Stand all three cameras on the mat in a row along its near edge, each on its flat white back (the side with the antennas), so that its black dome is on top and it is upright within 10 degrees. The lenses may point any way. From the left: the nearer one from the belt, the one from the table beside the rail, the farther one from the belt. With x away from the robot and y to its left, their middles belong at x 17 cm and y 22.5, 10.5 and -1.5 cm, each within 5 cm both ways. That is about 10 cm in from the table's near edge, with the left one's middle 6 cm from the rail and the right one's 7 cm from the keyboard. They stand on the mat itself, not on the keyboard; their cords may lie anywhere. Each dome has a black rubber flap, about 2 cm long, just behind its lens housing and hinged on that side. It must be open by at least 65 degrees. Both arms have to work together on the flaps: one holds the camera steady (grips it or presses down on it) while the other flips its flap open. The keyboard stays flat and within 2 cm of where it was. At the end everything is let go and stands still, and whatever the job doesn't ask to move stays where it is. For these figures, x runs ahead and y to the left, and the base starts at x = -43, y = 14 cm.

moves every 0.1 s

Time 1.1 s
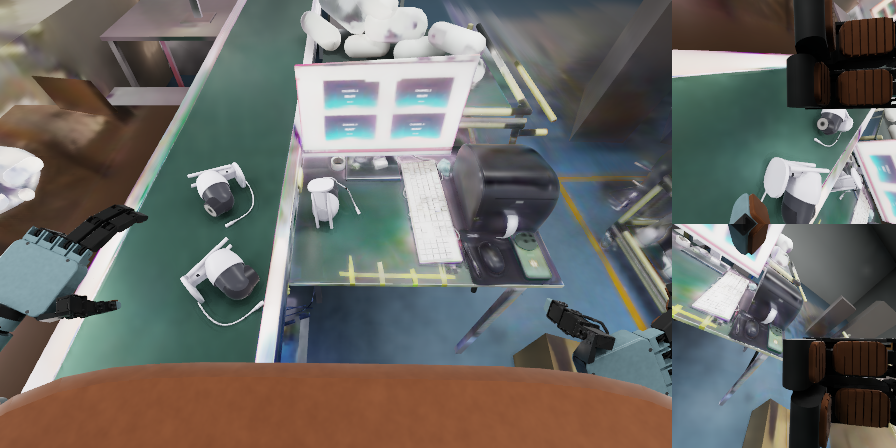C553 R605629305499561580400499500145e599627228 L395630326498596530501470596147e420629240 E500552

B505498496
L498500500 B509497495
L498500500 B514495493
B517494492
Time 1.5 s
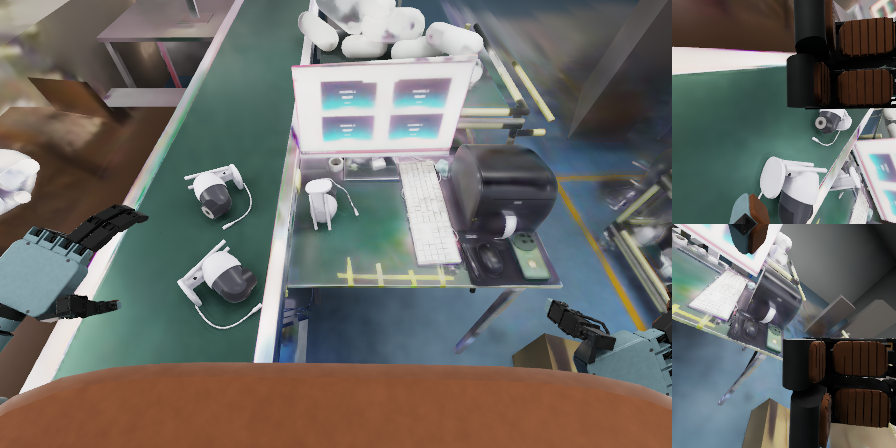C552 R604632304500561579400498501145e597629227 L394633327498595530502470596147e419632240 E500552

B517493492
B517493491
B517493491
B517493491
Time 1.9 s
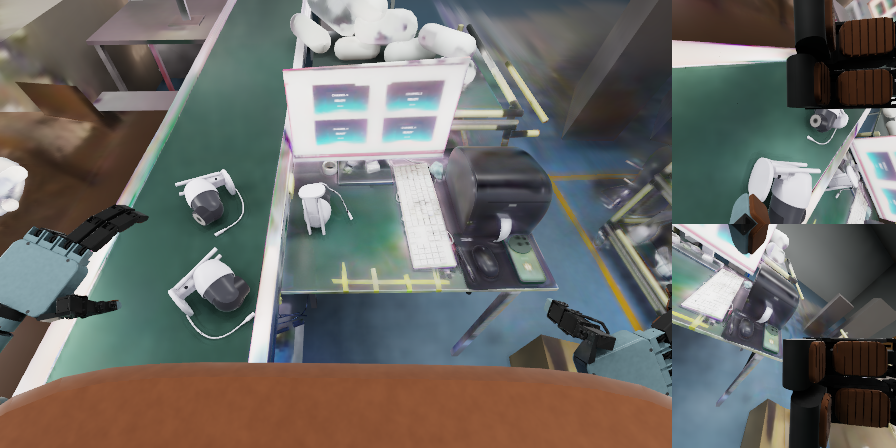C551 R605629303499561579400498500145e599627225 L395630324498596530501470596147e420629238 E500552

B518493491
B518493491
B518493491
B518493491
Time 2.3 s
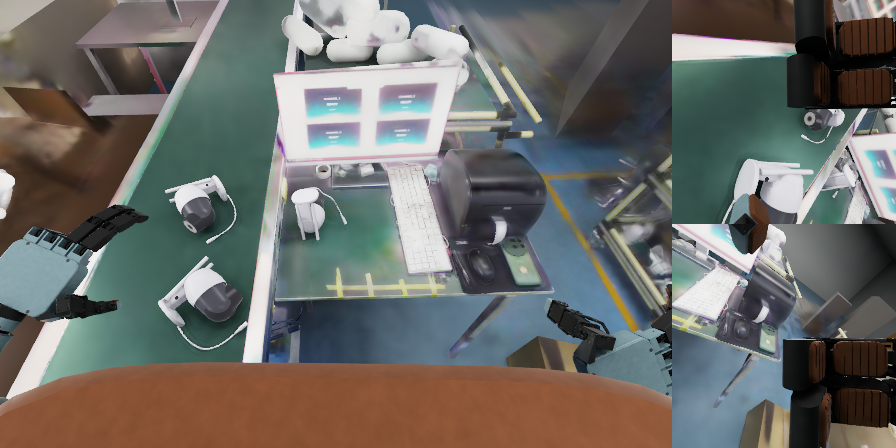C552 R606626304500561580400498501145e599624227 L396627327498596530502470596147e420626240 E500552

B517493491
B517493491
B517493491
B517493491
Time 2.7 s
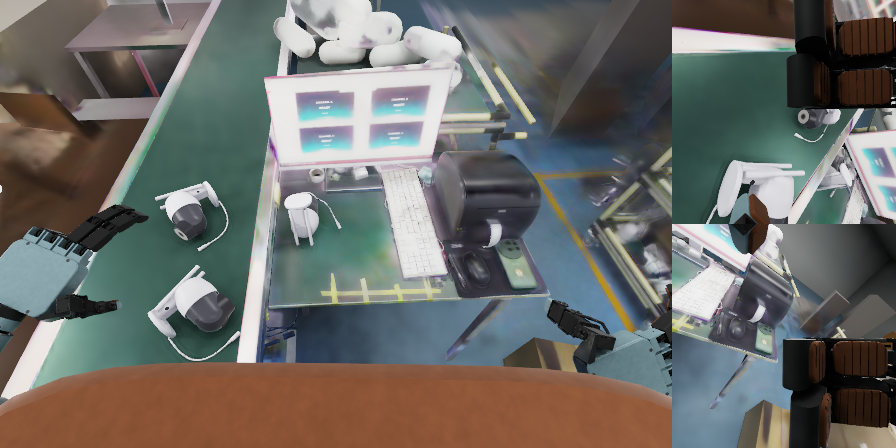C552 R605629304499561580400498500145e599627227 L395630325498596530501470596147e421629238 E500552

B518493491
B518493491
B518493492
B517493491
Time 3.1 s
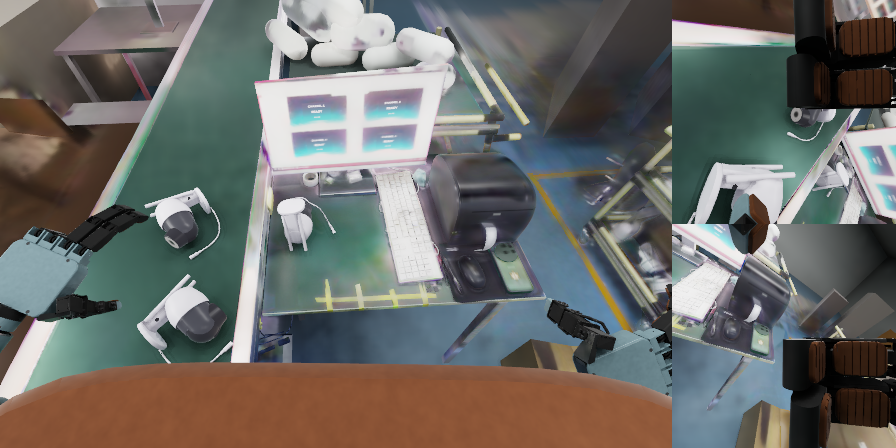C552 R607624300499561579400498500145e600622223 L397625322498596530501470596147e422624235 E500552

B517494491
B517494491
B517494491
B518493491
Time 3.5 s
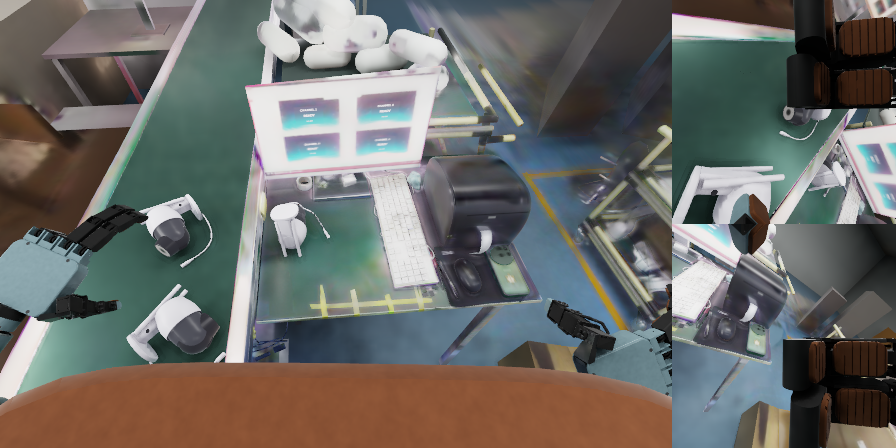C551 R604627304499561579400498500145e598624227 L394628326498596530501470596147e419627239 E500552

B518493491
B518493491
B518493491
B517493492
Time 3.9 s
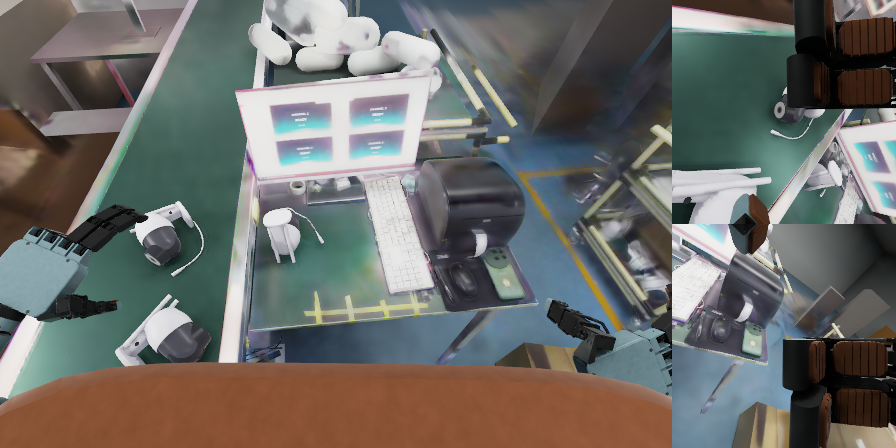C552 R604625306500561579400498501145e598623229 L395626328498596530501470596147e420625241 E500552

B517493491
B517493491
B517493491
B518493491
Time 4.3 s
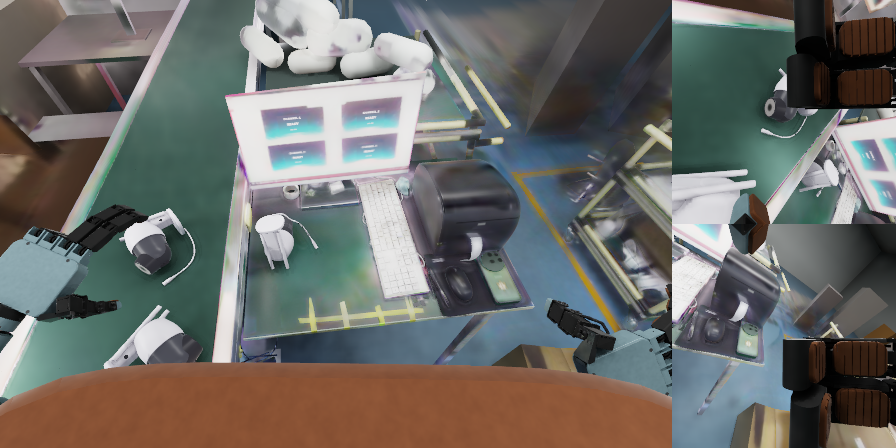C552 R610632302500561579400498501145e603630225 L400633325498595530502470596147e424632239 E500552

B518493491
B518493491
B518493491
B517493491
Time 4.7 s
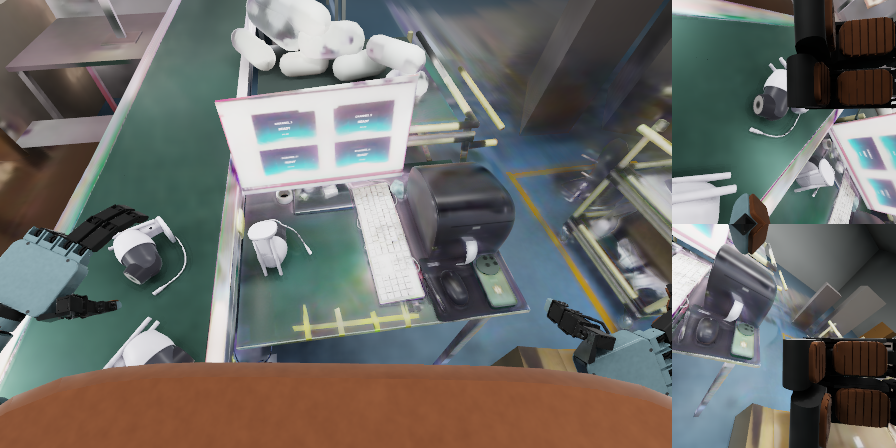C551 R604627304499561579400498500145e598624226 L395628325498595530501470596147e420627238 E500552

B517493491
B517494491
B517494491
B518494492
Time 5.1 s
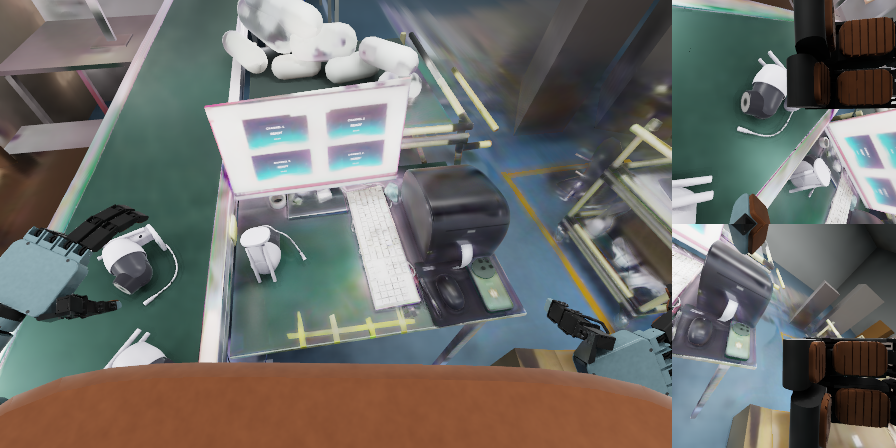C552 R605629302499561579400498500145e598627224 L395631323498595530501470596147e420630236 E500552

B513495494
B509496496
hold
hold
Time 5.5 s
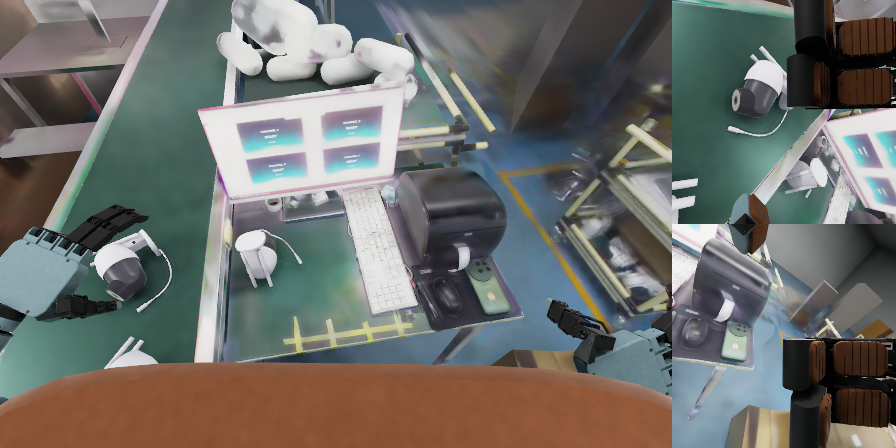C552 R603627305499561579400498500145e597625227 L393628325498595530500470596147e419627238 E500552

hold
R500500501e500500500
R499501504500499500500e500500501
R498501507499498500500e501500502
R497501511499497499500e501500503
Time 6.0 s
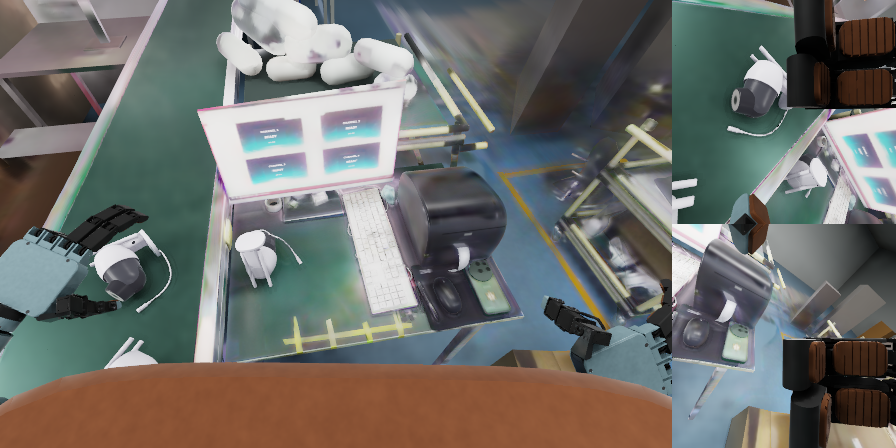C552 R602627307497561579400499497145e597625228 L393628325498595530500470596147e419627238 E500552

R496501515499496499500e500500503
R495501518498495499500e501501504
R493501521497494499500e501501505
R492502524497493499500e501501506
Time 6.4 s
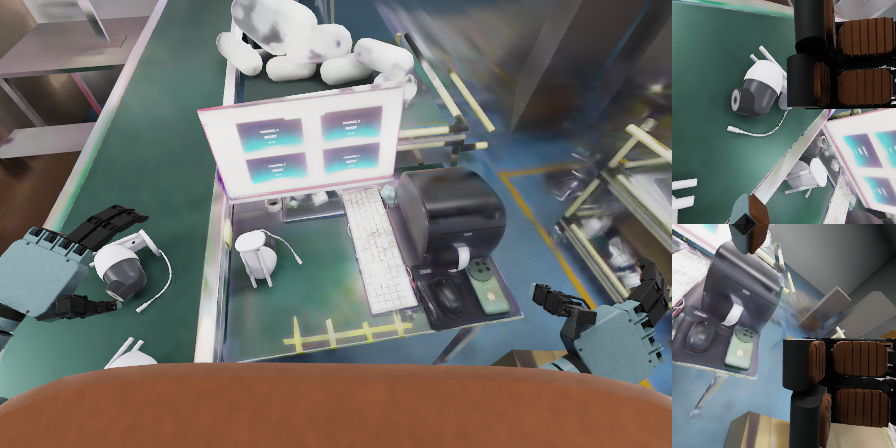C552 R600628316491564576401500489145e598625230 L393628325498595530500470596147e419627238 E500552

R491502526498492498500e502501507
R490502528497491498500e502501507
R489502530496491498500e501501508
R488502531496490497500e501500509
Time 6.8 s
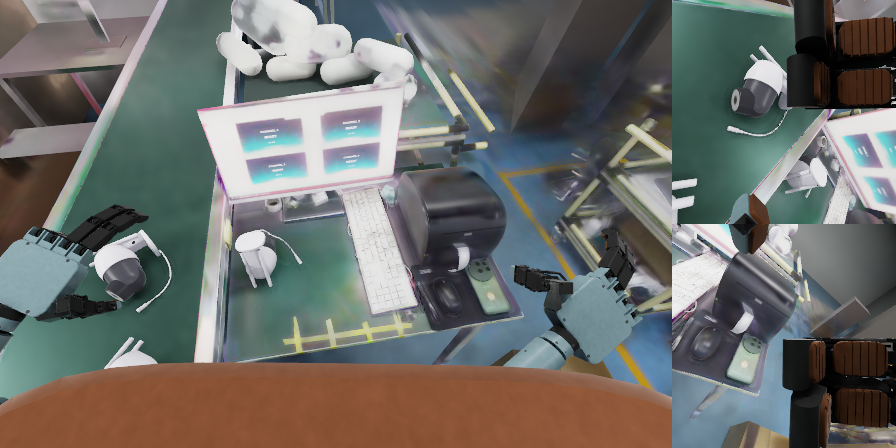C552 R595629328483569571403502475145e598625233 L393628325498595530500470596147e419627238 E500552

R487502532496489497500e502500509
R486503533496489497500e501500511
R484503533495489496500e501500512
R482503533495488495500e501500512
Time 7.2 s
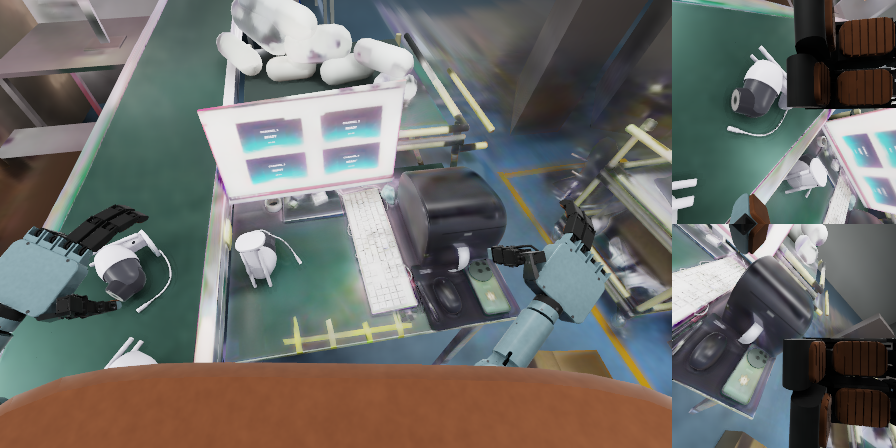C552 R589630341476574563409504460145e599625237 L393628325498595530500470596147e419627238 E500552

R481503533495487495500e501500512
R481504532494487495500e501499512
R480504531494487495500e501499513
R479504530494486495500e501499513
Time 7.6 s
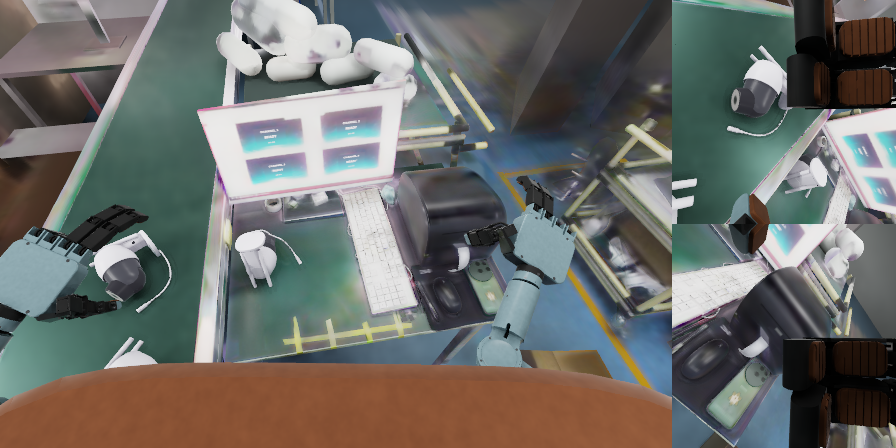C552 R579633356470582548421507439144e599625243 L393628325498595530500470596147e419627238 E500552

R479505528494486495500e502499513
R479505526494486494500e501498513
R478505524494485494500e501498513
R478506521494485494500e502498513
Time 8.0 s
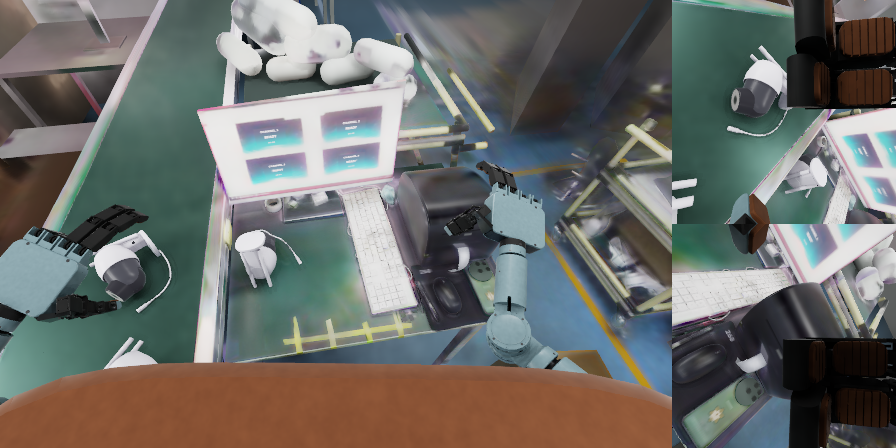C552 R570635366468588535435506424144e600624248 L393628325498595530500470596147e419627238 E500552

R479506519494485493500e502497514
R479506516493484493500e501497514
R480506513493484493500e501497514
R480506511494485494500e501496514
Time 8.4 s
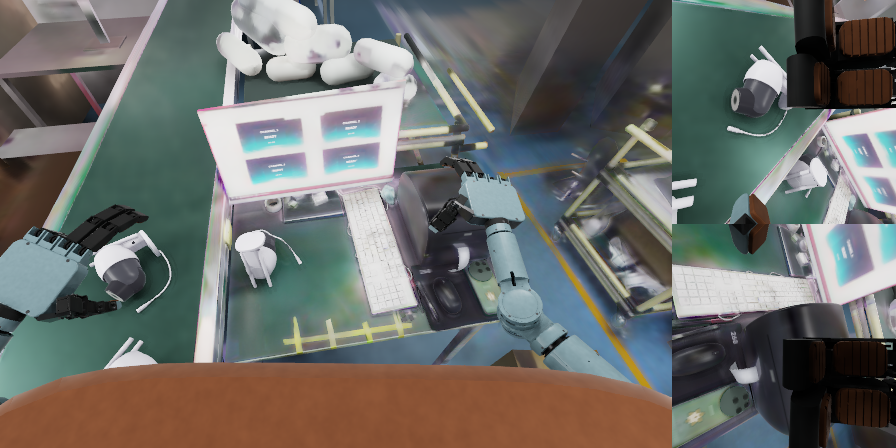C552 R560638373471594517456503410144e601623254 L393628325498595530500470596147e419627238 E500552

R481506508494484494500e501496514
R482506504494484494500e501496513
R483505501495484494500e501496513
R484504499495484494500e501495514
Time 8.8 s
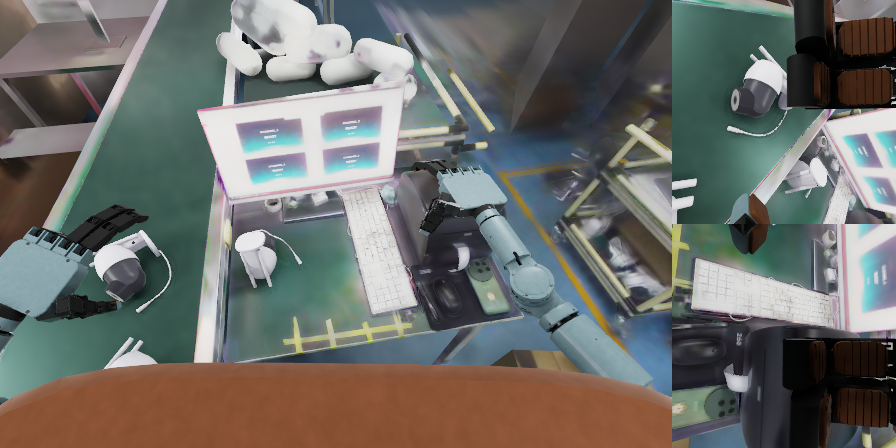C552 R551641374479598501483497401144e601621260 L393628325498595530500470596147e419627238 E500552

R487504497495484493500e501495514
R486502493495483494500e501495513
R489502491495484494500e498496512
R489501489495484496500e499495512
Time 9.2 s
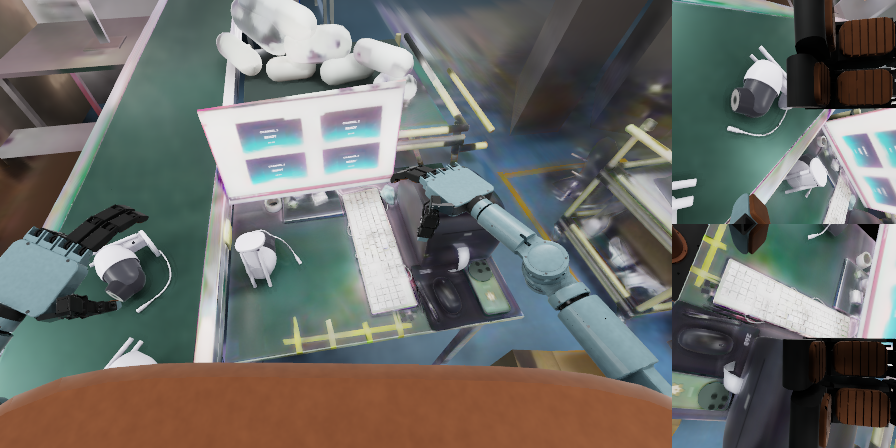C552 R545643371490599489508490401144e602619265 L393628325498595530500470596147e419627238 E500552

R492500488496484495500e501494512
R492498485496484496500e501494512
R494499484496484496500e500495511
R496498483496484497500e500494511
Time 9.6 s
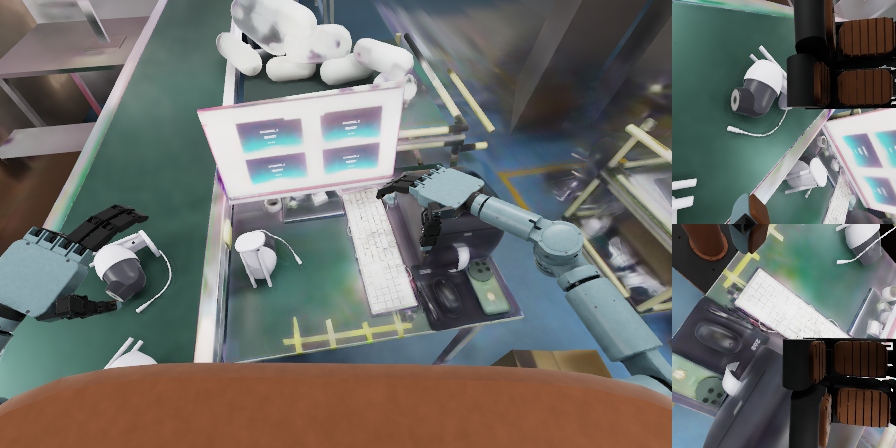C552 R542643364500598481532482407144e602617270 L393628325498595530500470596147e419627238 E500552

R497496482497485497500e501494510
R498495482498485497500e501495509
R500495481498485497500e500495509
R501495481497486498500e500495509
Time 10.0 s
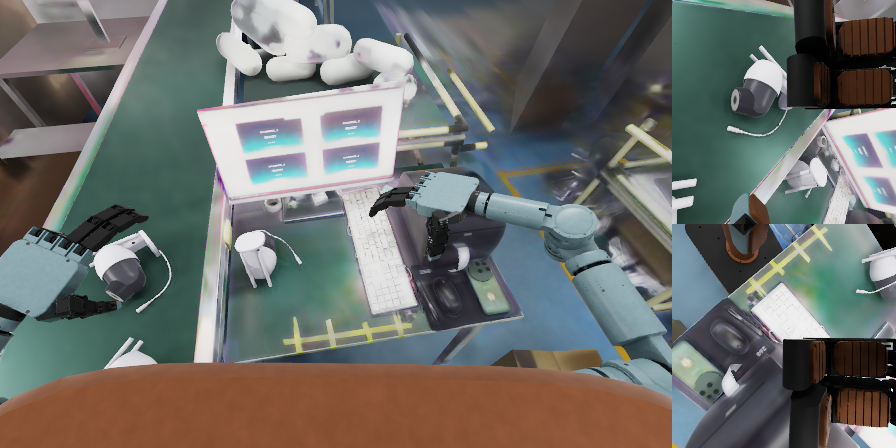C552 R541641355509597478551477417144e602614275 L393628325498595530500470596147e419627238 E500552

R502494481498487498500e500495508
R503494482498488498500e500495507
R503494483498488499500e500495507
R504494483499488499500e500495507
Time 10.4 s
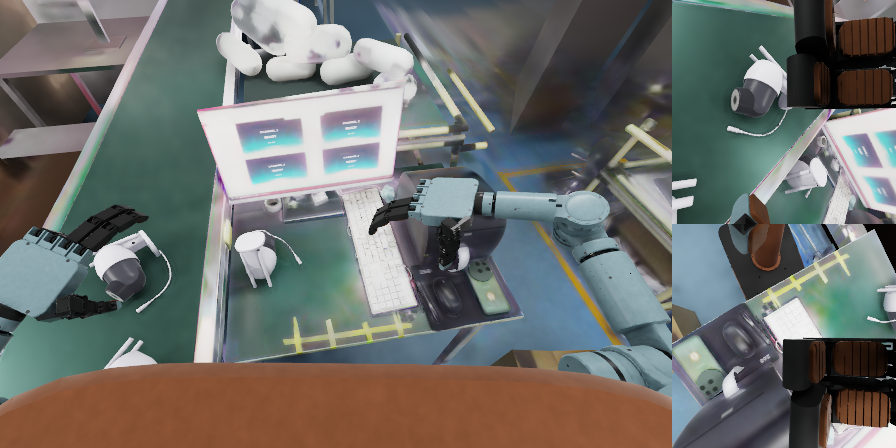C552 R542639348515596478564473428144e602612278 L393628325498595530500470596147e419627238 E500552

R504494484499489499500e500496506
R504494486499490499500e500496505
R505495487499492499500e500497505
R505495488499493500500e501498503
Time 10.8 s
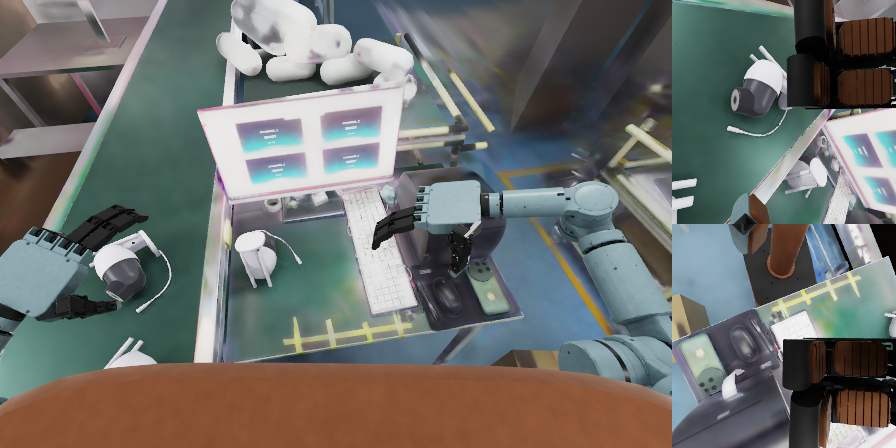C552 R544637340521596479575471440144e602611280 L393628325498595530500470596147e419627238 E500552

R504496490500493500500e500497503
R503496492500494500500e500497503
R503497494499496500500e500498503
R502498495500497499500e500499502
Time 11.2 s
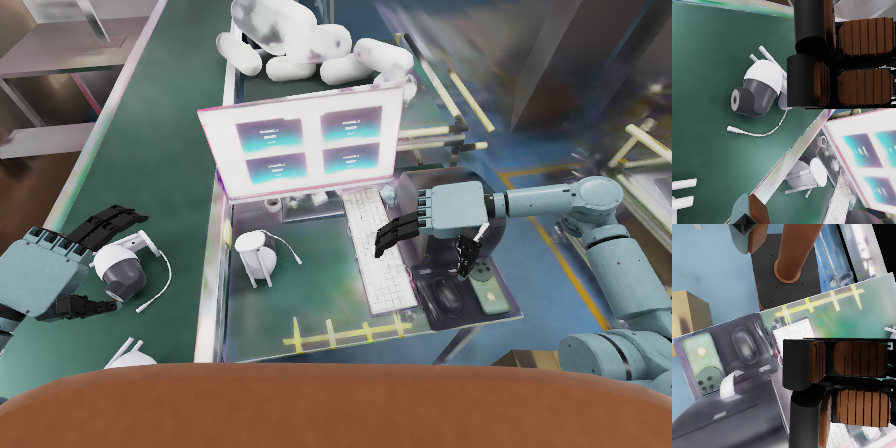C552 R545635337522595480579471446144e602610281 L393628325498595530500470596147e419627238 E500552

R501499497e500500501
Re500500500
hold
hold
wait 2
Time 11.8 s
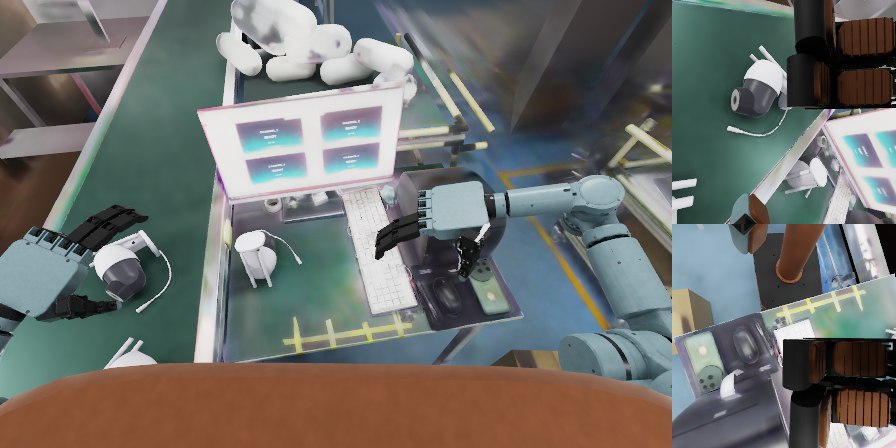C552 R546635336523595481579470447144e602610281 L393628325498595530500470596147e418627238 E500552

R500500500499500500479 L496504502501502506494
R500500500500500500479 L491508504502503511494
L492507504501503509500e480504486
L493506504501503510500e476503482
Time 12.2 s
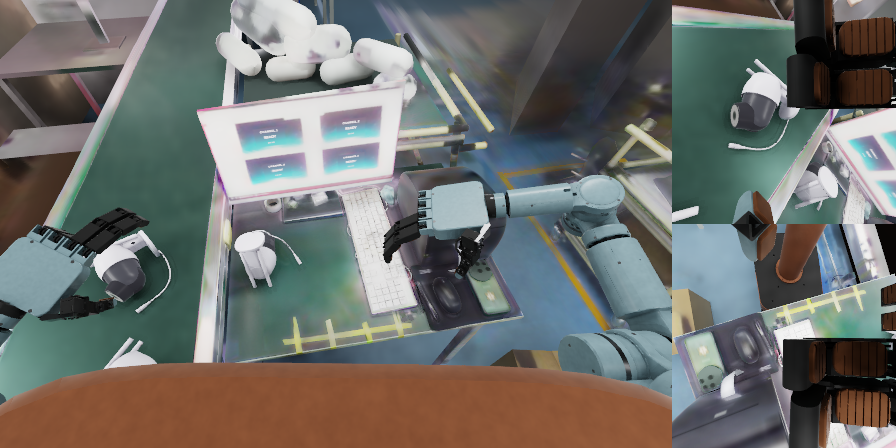C552 R546635336523595481579470447120e602610281 L390630326486594532508469595140e412628236 E500552

L492509502502504513500
L493507502502504509500
L493507503501504509492
L491508504502504512492e478500490
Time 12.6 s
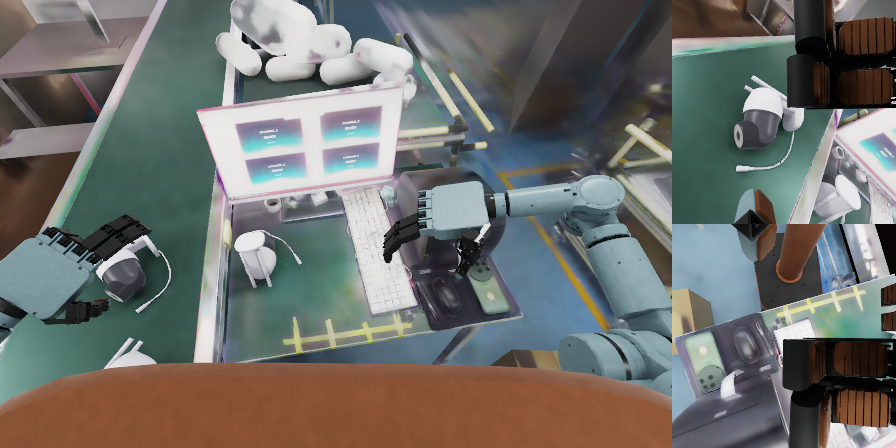C552 R546635336523595481579470447120e602610281 L386633328472589537518467593133e405629234 E500552

L493507503501503510500e480500487
L494508502500503510496
L491508504502504512495
L493507503502503509500
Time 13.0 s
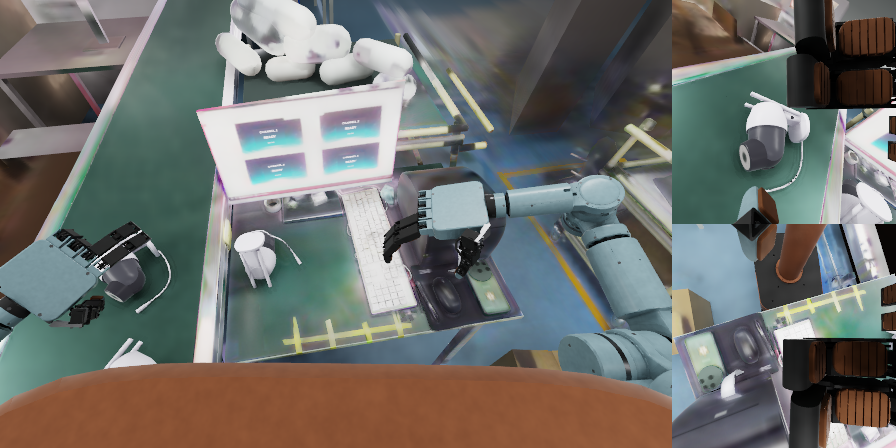C552 R546635336523595481579470447120e602610281 L383637329460582540528469591127e398628231 E500552

L493507503501503509500
L491508504502504512500e483498496
L492507504502503510500e485498495
L493508503501503510492
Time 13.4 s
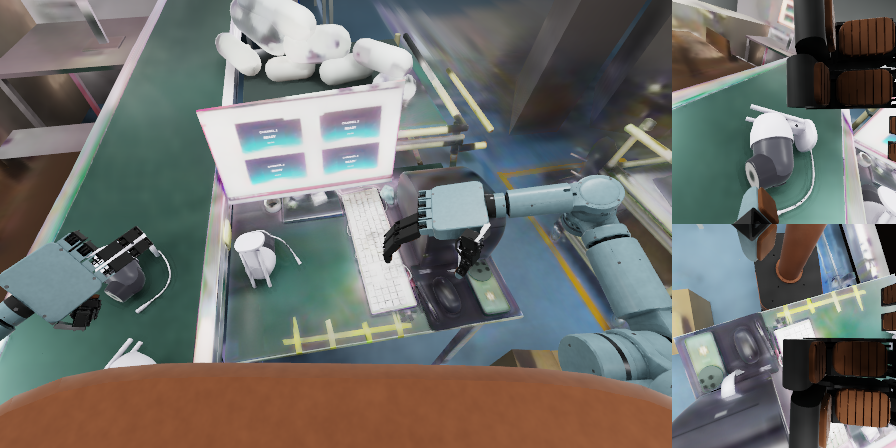C552 R546635336523595481579470447121e602610281 L380639331451575544536471589127e394628231 E500552

L492508504501504512492
L493507503501503509500
L493506503502503509496
L492507503502503510500
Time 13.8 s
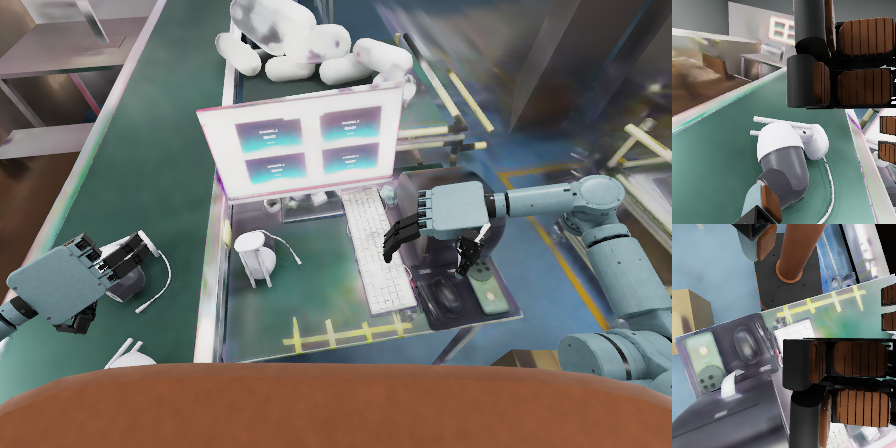C552 R546635336523595481579470447121e602610281 L376643332441563550545475586115e389627231 E500552

L493507503501503510500
L494507503501503509500
L494507503501503508500
L494506502501502507500
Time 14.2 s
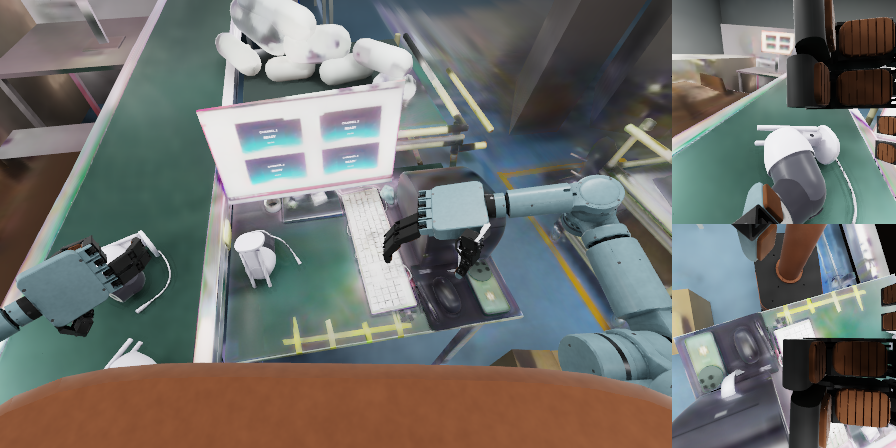C552 R546635336523595481579470447121e602610281 L373645333435555553551480583114e387627232 E500552

L495505502501502506500
L497504501500501504500
L498504501500501502494
L499505501500501502494
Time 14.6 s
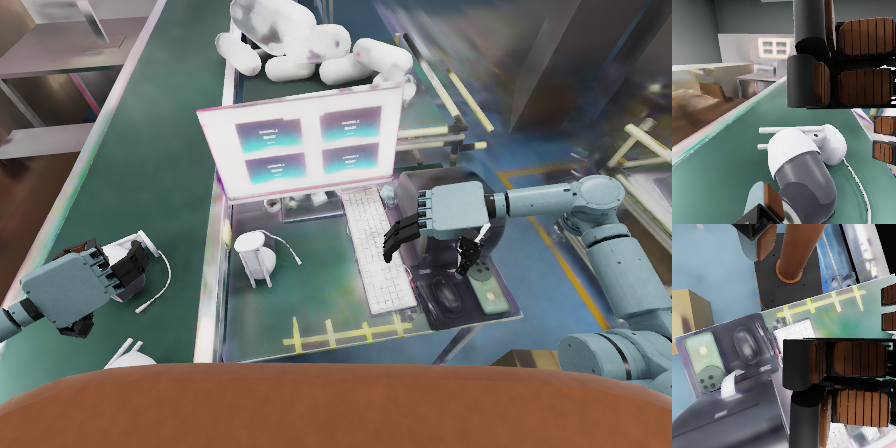C552 R546635336523595481579470447121e602610281 L372647334433550555554482582110e385627232 E500552

L499505500
L499505500500500501500
L499504501501500502500
L499504501
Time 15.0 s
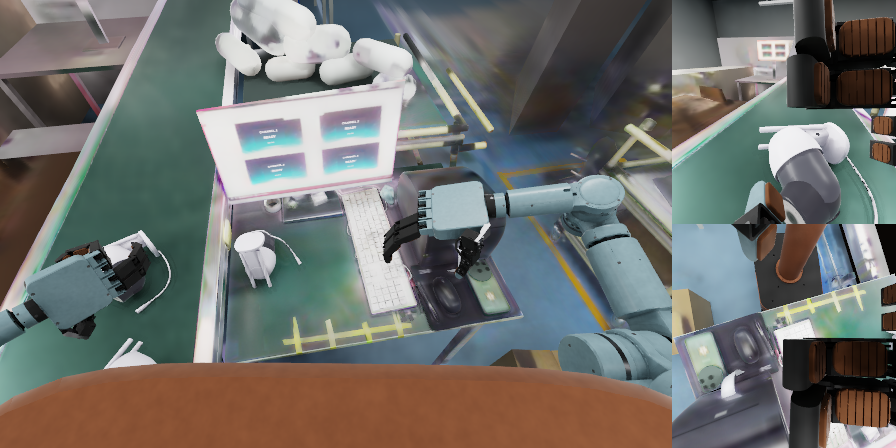C552 R546635336523595481579470447121e602610281 L371649334432548556555483582107e385627232 E500552

L500504500
L500503500500501501500
L499503500
L499503500
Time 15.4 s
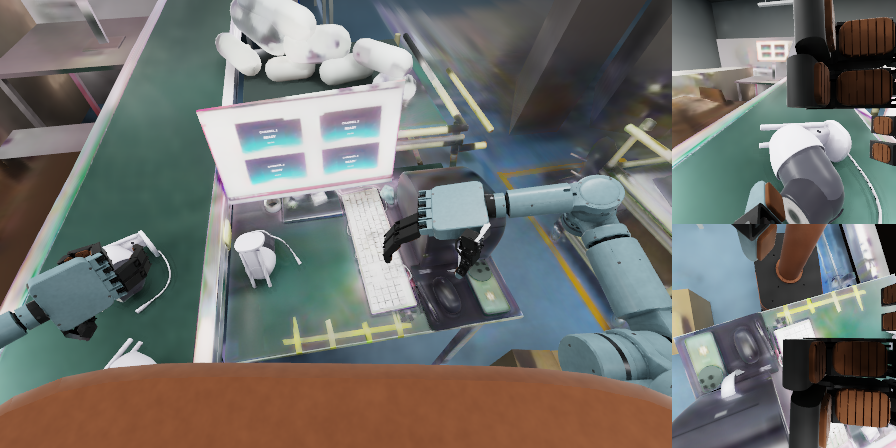C552 R546635336523595481579470447121e602610281 L371650334432547556556484581107e385627232 E500552

L500502500
L500502500500500501500
L499503501
L499503501
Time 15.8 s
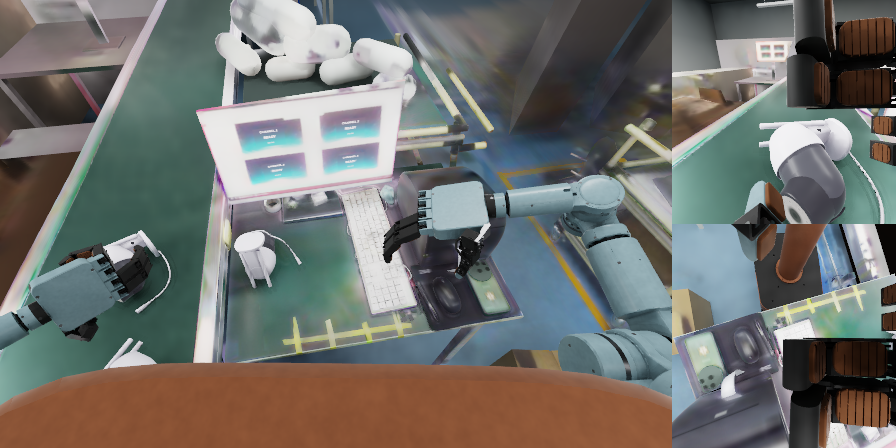C552 R546635336523595481579470447121e602610281 L371651334432546556556484581107e385627232 E500552

L500502500
L500502500500500501500
L499503500
L500503500500501501500
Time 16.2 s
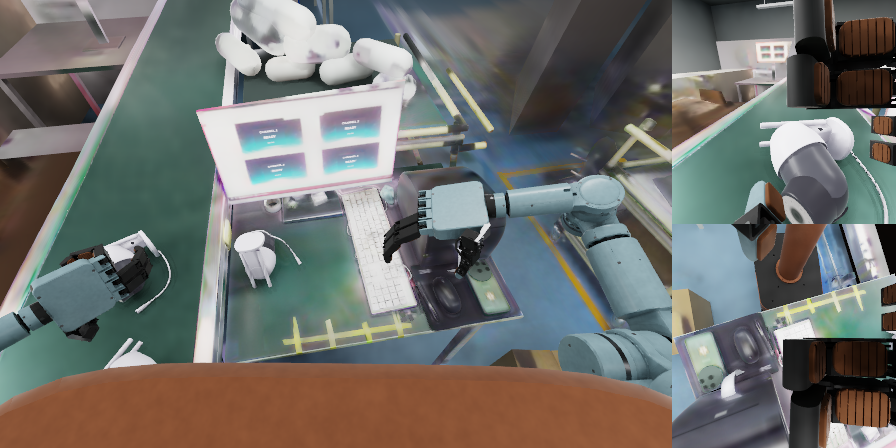C552 R546635336523595481579470447121e602610281 L370652335431545556556484581107e385627232 E500552

L500502500
hold
hold
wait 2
L498504504
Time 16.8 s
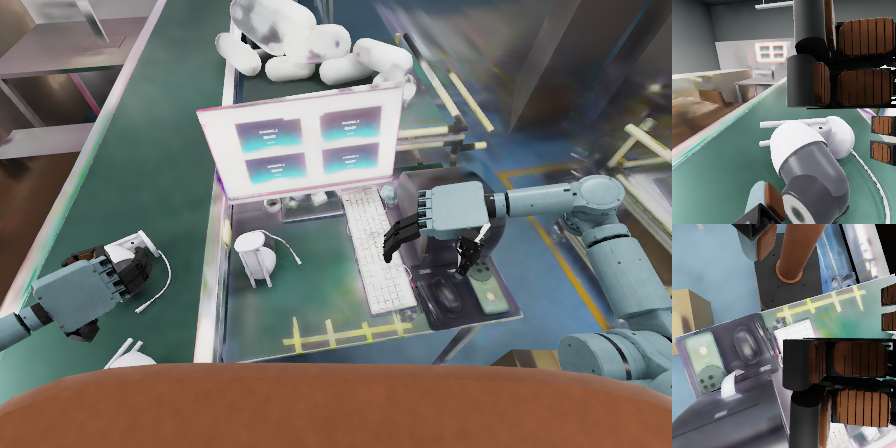C552 R546635336523595481579470447121e602610281 L370653335431545557557485581107e385627232 E500552

L495508508
L494509510501499501500
L495508510
L495508509
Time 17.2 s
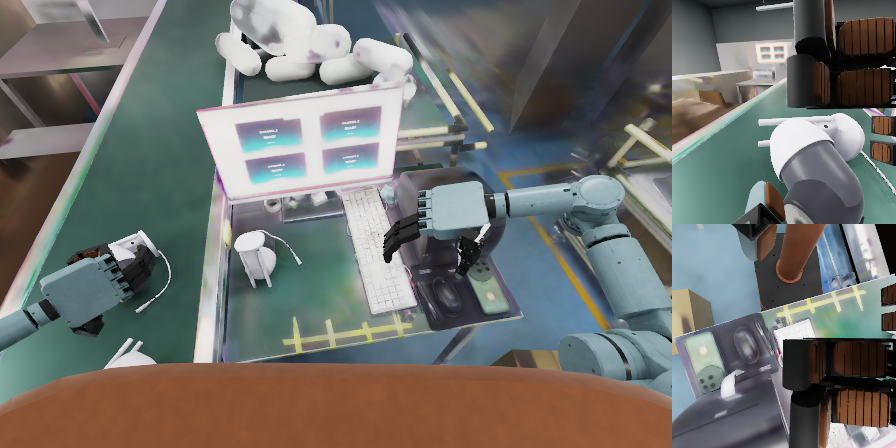C552 R546635336523595481579470447121e602610281 L368657339430544557557485581107e384626236 E500552

L494509508
L494509508
L494508507
L495507506
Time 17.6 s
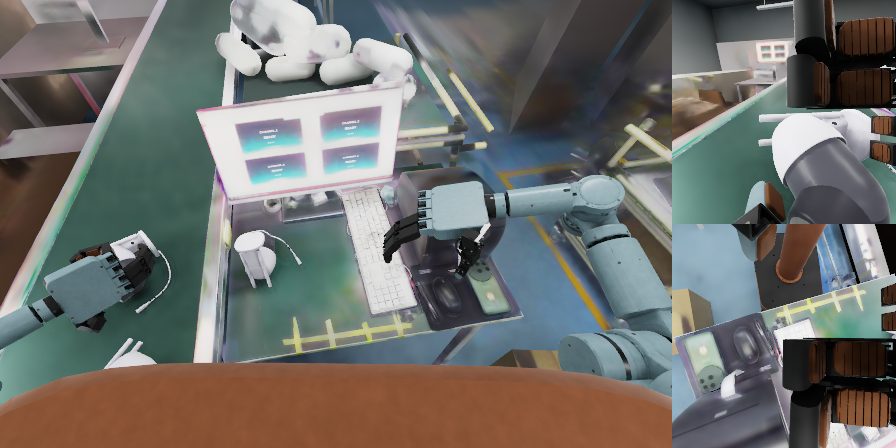C552 R546635336523595481579470447121e602610281 L366660342430544557556485581107e383626240 E500552

L496506505
L496505504
L496505504
L496505503
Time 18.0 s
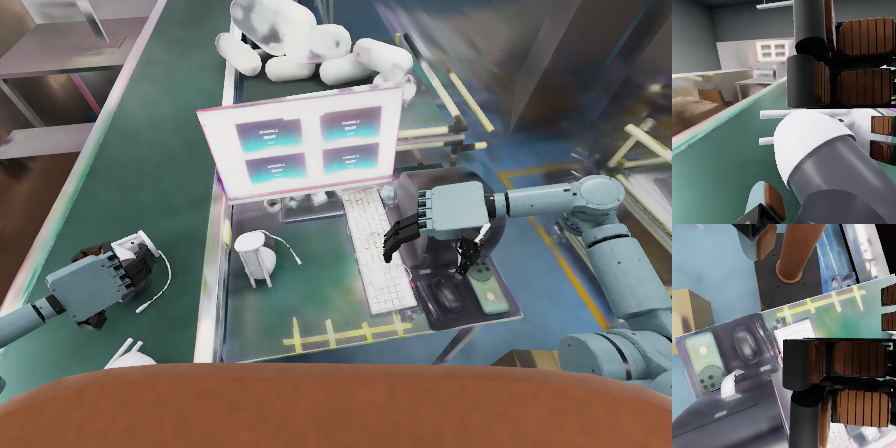C552 R546635336523595481579470447121e602610281 L364662344430544557556485581107e381625243 E500552

L496504503
L496504503
L497504503
L497504502
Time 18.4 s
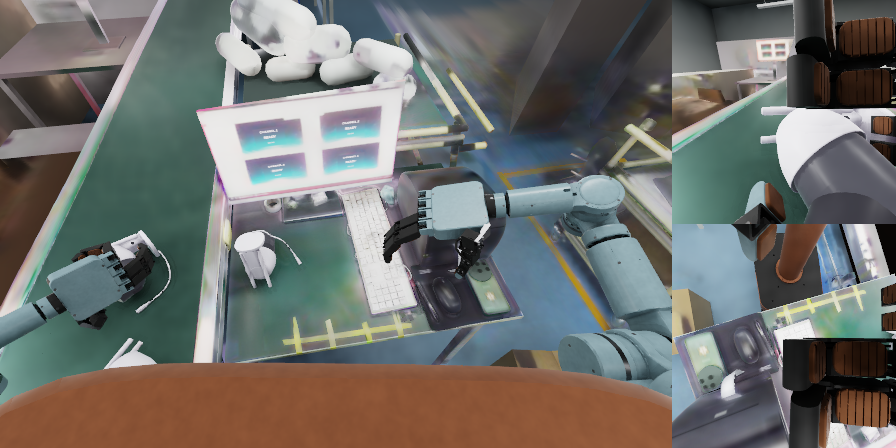C552 R546635336523595481579470447121e602610281 L363664345430544557556485581107e380625244 E500552

L498503501
L498502502
L498501502
L497501502
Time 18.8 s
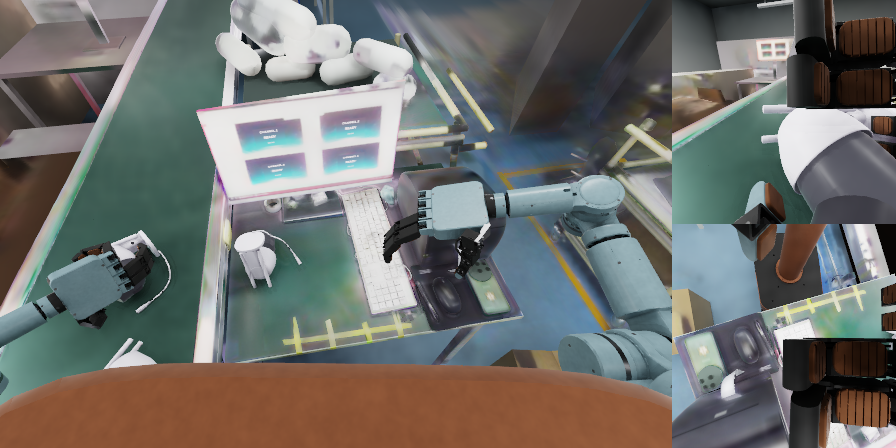C552 R546635336523595481579470447121e602610281 L362665345430544557556485581107e379624246 E500552

L497501502
L498501502
L499501501
L499501501
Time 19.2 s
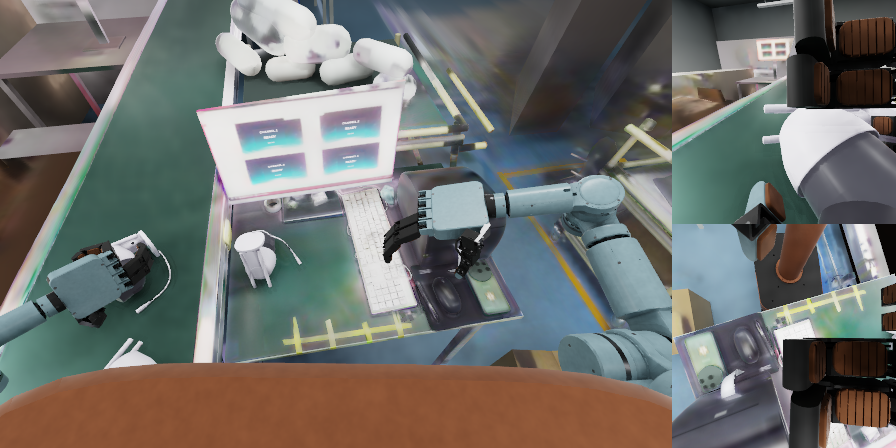C552 R546635336523595481579470447121e602610281 L361665346430544557556485581107e379624247 E500552

L500501501500500500478
L501501502500500500478
L501500502
L501500502
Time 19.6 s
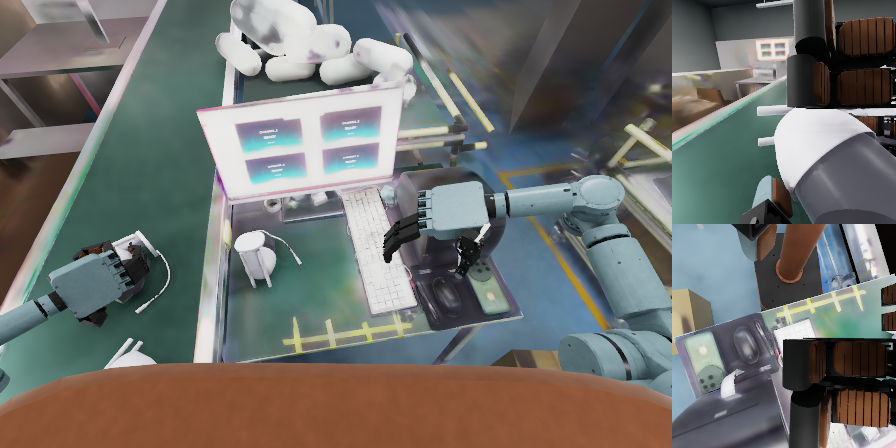C552 R546635336523595481579470447121e602610281 L361665347430544557557485581085e379624247 E500552

L501501502500500500479
L502501502500500500479
L502500502500500500489
L501500501500500500490
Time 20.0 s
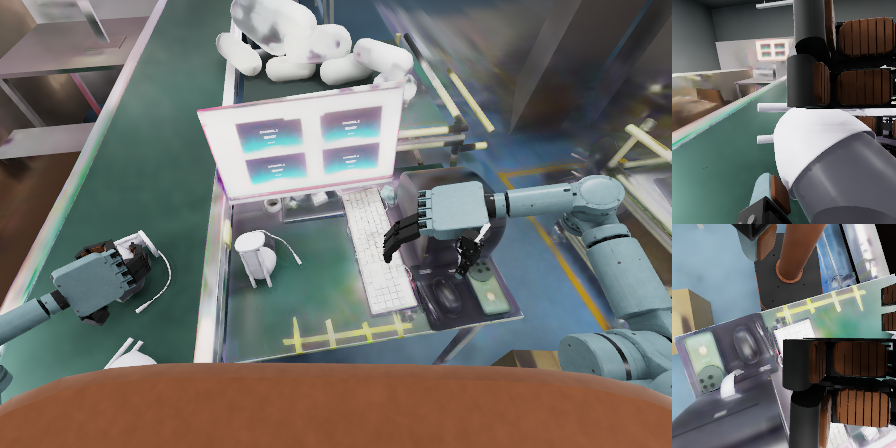C552 R546635336523595481579470447121e602610281 L362666348430543557557485581083e379624248 E500552

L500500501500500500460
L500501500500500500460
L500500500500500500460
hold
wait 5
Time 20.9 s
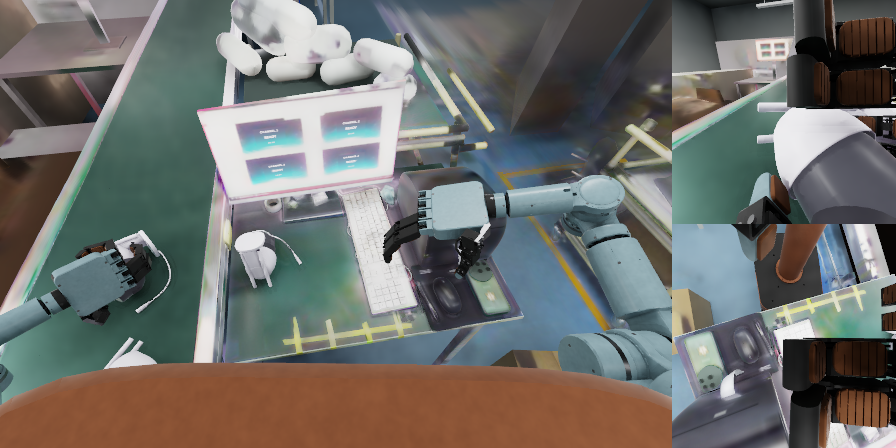C552 R546635336523595481579470447121e602610281 L362666348430544557557485581083e379624248 E500552

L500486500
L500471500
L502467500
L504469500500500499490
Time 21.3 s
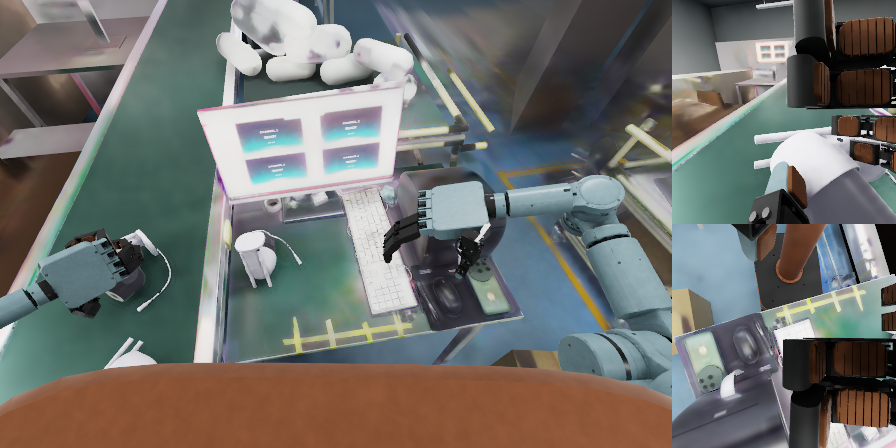C552 R546635336523595481579470447121e602610281 L363655348431545557556485581033e379624246 E500552

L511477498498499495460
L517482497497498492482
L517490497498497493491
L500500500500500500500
